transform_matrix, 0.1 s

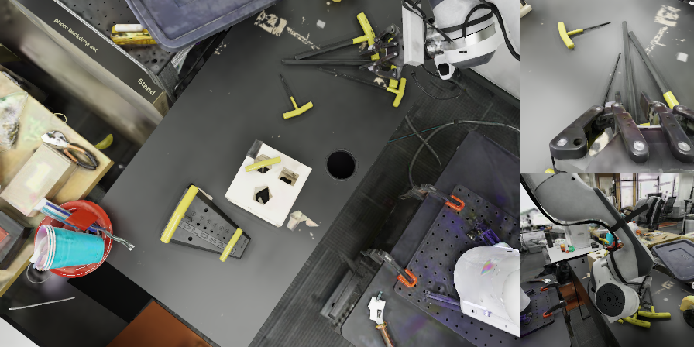R 501 -292 36, 61 41 -68, 55 -84 -1, 30. Camera 476 209 1111, 8 -11 -99, -83 -56 0
matrix: 0.573 0.547 0.610 0.501 0.362 -0.837 0.411 -0.292 0.735 -0.015 -0.677 0.036; gripper: 0.030

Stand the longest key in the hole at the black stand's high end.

matrix: 0.584 0.542 0.604 0.511 0.370 -0.840 0.397 -0.293 0.723 -0.008 -0.691 0.016
